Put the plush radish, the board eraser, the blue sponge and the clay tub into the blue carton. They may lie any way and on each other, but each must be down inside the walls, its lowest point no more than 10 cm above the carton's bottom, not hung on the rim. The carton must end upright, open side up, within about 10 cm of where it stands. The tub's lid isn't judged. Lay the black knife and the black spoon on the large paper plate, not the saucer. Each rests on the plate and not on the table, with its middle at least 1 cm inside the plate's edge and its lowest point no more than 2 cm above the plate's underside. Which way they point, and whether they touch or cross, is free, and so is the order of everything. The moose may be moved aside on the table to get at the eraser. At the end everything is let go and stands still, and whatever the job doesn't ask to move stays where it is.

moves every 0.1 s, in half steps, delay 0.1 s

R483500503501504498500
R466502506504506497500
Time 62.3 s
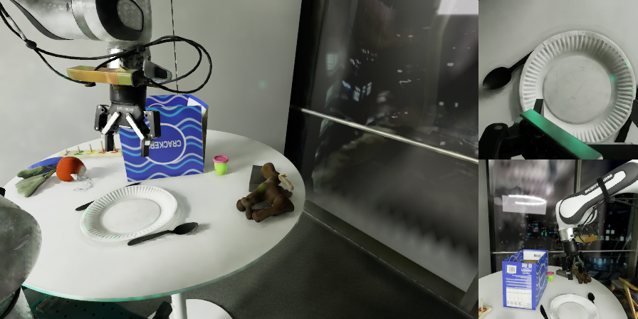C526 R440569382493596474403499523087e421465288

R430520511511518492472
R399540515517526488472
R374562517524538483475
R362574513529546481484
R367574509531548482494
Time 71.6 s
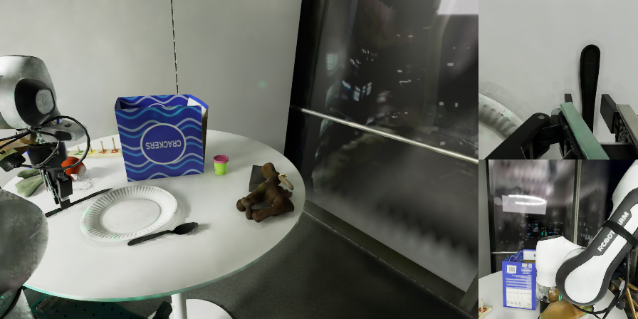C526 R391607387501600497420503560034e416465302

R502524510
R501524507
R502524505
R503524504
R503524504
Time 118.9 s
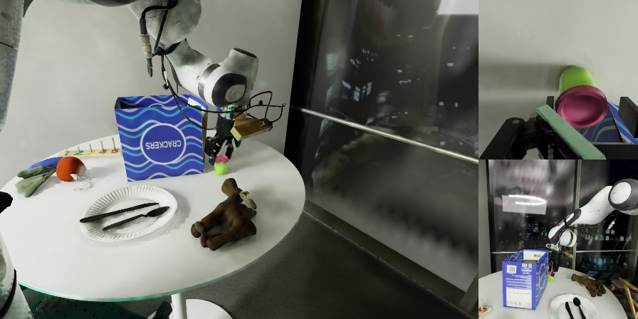C526 R488600444479596516432498427068e452482337

R505500507
R505494504
R505496503502498496460
R504498502502498496460
R503498499501498498460
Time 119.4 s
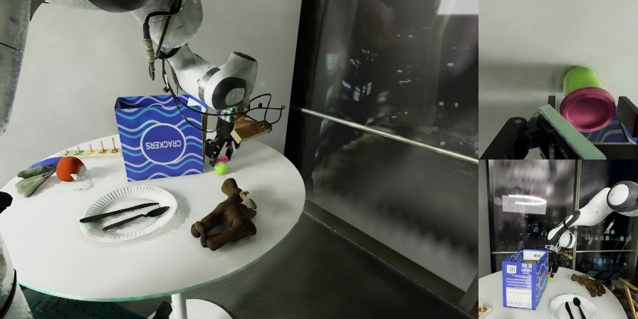C526 R488601445480596517432499427060e453483338

R501500498501500498460
R502500496500500500460
R502500496500500500460
R502500496500502500460
hold
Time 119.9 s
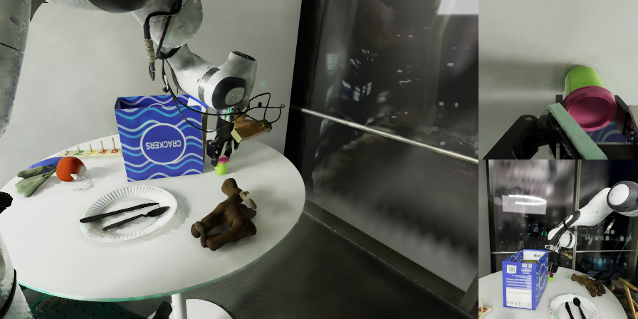C526 R488600445481597517433500426051e453483338

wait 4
R497500496
R497500496
R497500496
R497500496
R497500496
R497500496
hold
hold
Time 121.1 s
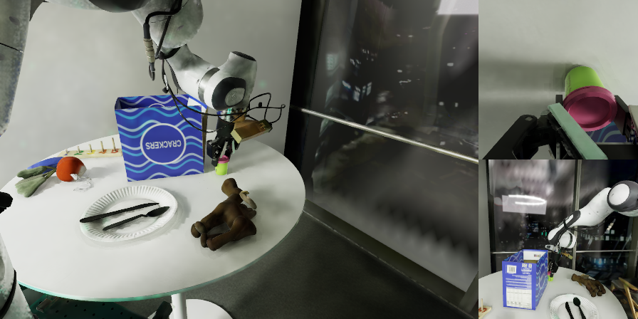C526 R488600445481597518432500427051e453482337

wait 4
R505472494
R512444490
R518394482496506498490
R524352474492510498490
R523320471488516497490
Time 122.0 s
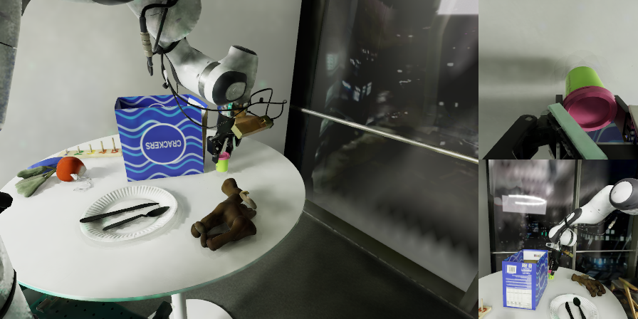C526 R489595443482597518431500428051e452480335

R521306470487520496490
R512304475486524493490
R503310479484528492490
R482318487484530492490
R464322496484530492490
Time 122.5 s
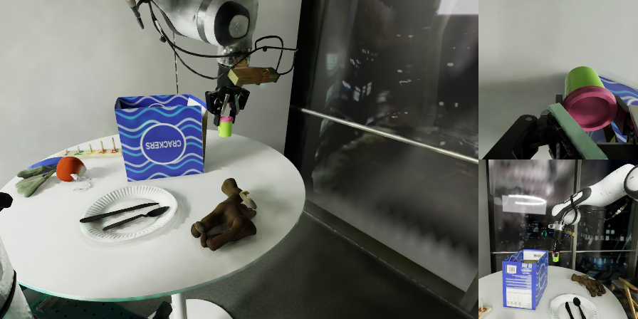C526 R491557437488599512419498441051e443472325

R435342511484530492490
R412358522484528492490
R382396536486528491490
R364426547486528491490
R359464552488524492490
